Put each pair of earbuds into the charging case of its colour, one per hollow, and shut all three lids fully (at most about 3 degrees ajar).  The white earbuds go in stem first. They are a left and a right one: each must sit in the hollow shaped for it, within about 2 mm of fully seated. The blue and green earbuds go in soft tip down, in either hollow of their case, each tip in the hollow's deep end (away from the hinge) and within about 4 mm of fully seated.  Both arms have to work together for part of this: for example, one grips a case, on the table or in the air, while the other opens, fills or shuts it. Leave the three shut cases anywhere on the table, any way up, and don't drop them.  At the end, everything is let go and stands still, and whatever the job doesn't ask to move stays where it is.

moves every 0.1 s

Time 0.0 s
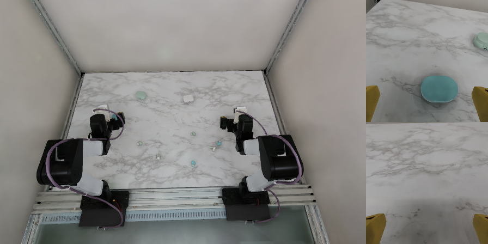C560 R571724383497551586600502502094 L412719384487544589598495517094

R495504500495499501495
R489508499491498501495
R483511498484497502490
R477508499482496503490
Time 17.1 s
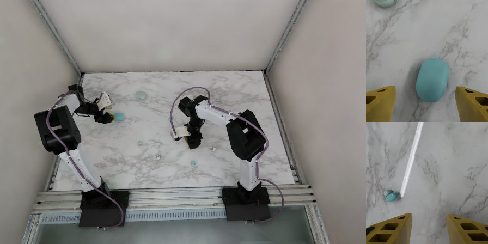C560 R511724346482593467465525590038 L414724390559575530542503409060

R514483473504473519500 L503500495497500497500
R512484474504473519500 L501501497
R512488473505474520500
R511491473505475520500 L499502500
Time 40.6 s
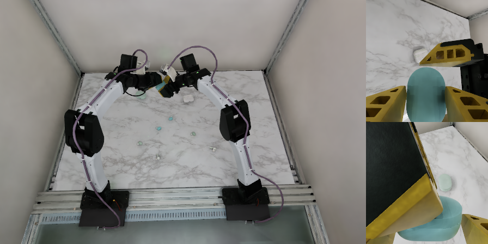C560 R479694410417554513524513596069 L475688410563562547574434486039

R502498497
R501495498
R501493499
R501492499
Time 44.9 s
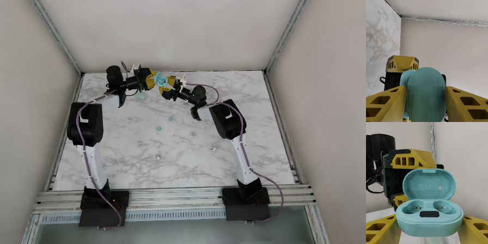C560 R479691413409477534533509594058 L473683415593503538500400507039

R500505499 L495507502
R501502500 L496503502
L496500502
R501498500 L497498502
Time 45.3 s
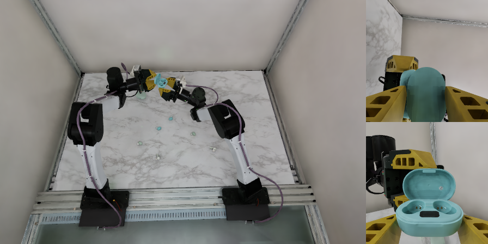C560 R479693413409476534533509594058 L473685415593503537500400507039

R501498500 L497499502
R501498500 L497499502
L497499502
L497499502
L497499502
L497500502
L498500502
L498499502
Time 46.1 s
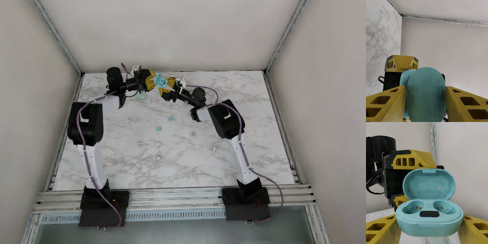C560 R479692412409476534533509594058 L473685415593502537500400507039

L498500502500499500515
L498500502500499501515
L500500501500499501510
R499507503497500498490 L513500494500503501500
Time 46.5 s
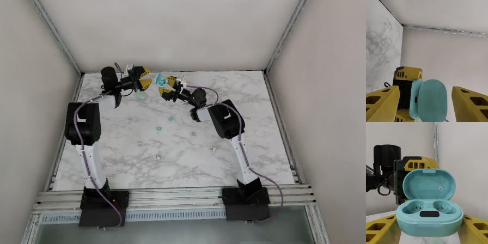C560 R479690411409472532532506595058 L465685418590503544499400508053

R499509504496501497490 L520500490500506501500
R498509504496501497490 L518500490500506501500
R512507511495504499490 L502497490500504501500
R527504517495507501490 L485494490500501501500
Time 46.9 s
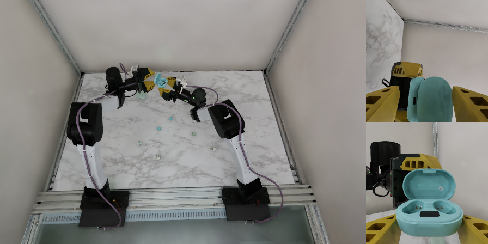C560 R480691412409473533532507594058 L471686416591504541500401510053

R530501517496507502490 L480492490
R540500519495509503490 L487494488495497501500
R543498517495510504490 L497491487492495502500
R537497511496509504490 L504488487492495502500
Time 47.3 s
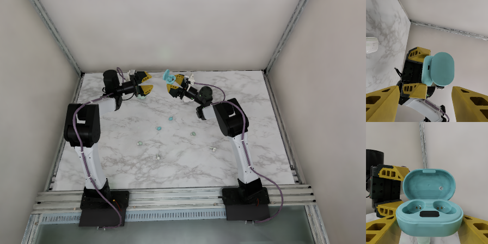C560 R491693419412475541539511591058 L467690414590509543501402520053

R525493505498506504490 L511494488489492504500
R513488500501504504490 L516504488486489506500
R506486497502503503490 L518515485482487509500
R505487497502503503490 L517520484481485511500
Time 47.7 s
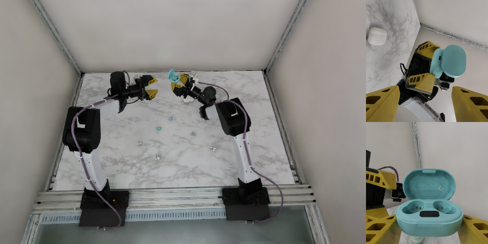C560 R495693420414474544542513590058 L473693410586519547504405532053

R505488497501503503490 L512523482481485513500
R506488497501502503490 L507524480481484514500
R505488497501502502490 L502525477482484516500
R503486498502501502490 L500526474482484518500
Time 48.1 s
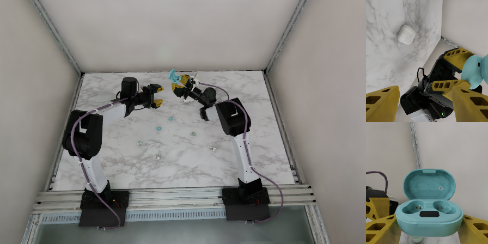C560 R495694420415474546543515589058 L480704402574544550513417554053

R501486498503501501490 L497526473484485519500
R501490498 L495527472485486521500
R501496499 L491527471486487522500
L488526471487487523500
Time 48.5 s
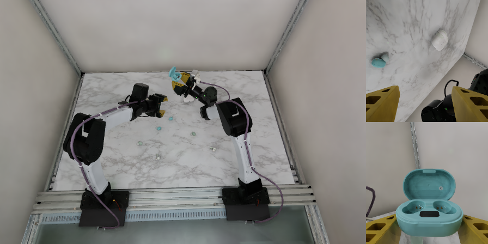C560 R496689420416471545544513589058 L482713394561564548523428566053

R499505500 L485523472488488524500
R499504500 L484519473490489525500
R499504501 L483514475492490526500
R500504501 L484508479495491526500
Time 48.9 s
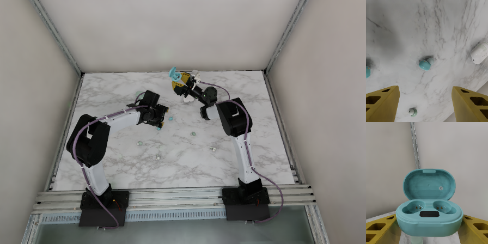C560 R496690420416471546544513589058 L481724383536584540537447577053

R499504501 L484504484497492527500
R499503501 L484505487498493528500
R499503501 L483507488498493529500
R499503501 L481511487497494531500
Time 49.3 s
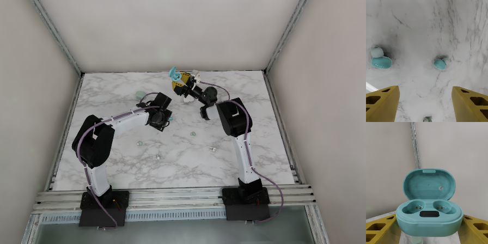C560 R496690420416471546544513589058 L481725378514591540548459578053

R499503501 L479511485498495532500
R499503501 L478506486499496532500
R500503501 L479500487501497532500
R500503501 L479496488503499532500
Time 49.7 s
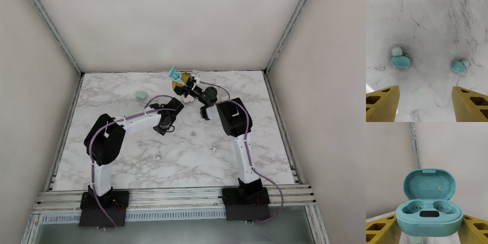C560 R496690420416471546544513589058 L481727374490591539558473577053

R500503501 L479493489504500532500
R499503500 L479491489505501533500
R499502500 L480489492506502533500
R499502500 L481488493507503533500
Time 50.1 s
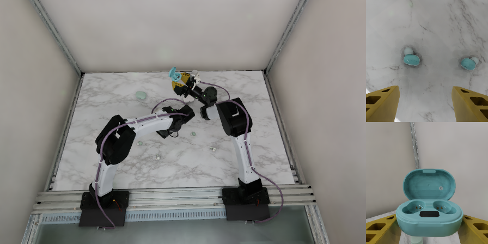C560 R496690420416472546544513589058 L481727371469584544568487573053

L481494495506502527500
L481498498505501521500
L481500501504500516500
L483501502504499513500
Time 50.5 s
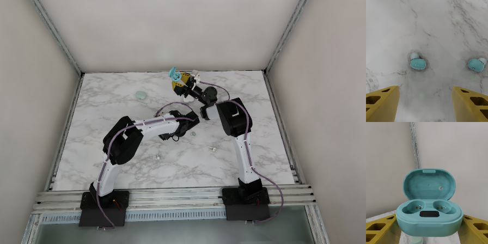C560 R496690420416472546544513589058 L480727370458577548571495570053

L485504501503500512500
L487506500503500512500
L488506499502500512500
L488504498502500510500
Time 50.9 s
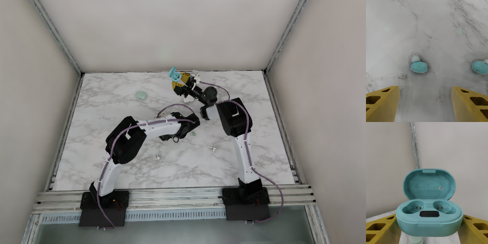C560 R496690420416472546544513589058 L479729370455574549572498569053

L488501499502499508500
L489498500502499507500
L489498499502499507500
L489499499502499507500
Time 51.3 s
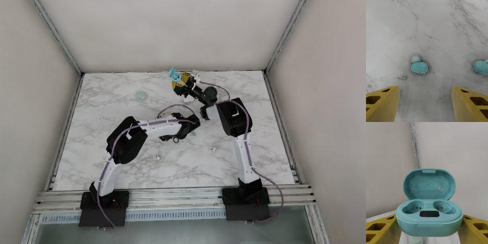C560 R496690420416472546544513589058 L479730370454573550573498569053

L489499499501499506500
L489500498500499506500
L491501497500499505500
L492502497499499504500
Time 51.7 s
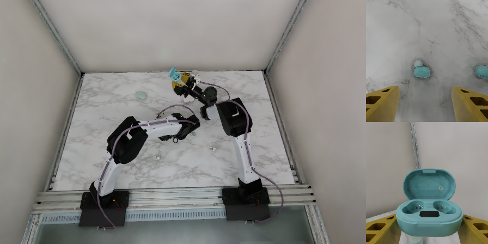C560 R496690420416472546544513589058 L478729370451571551572500569053

L495501498
L497500499
hold
hold
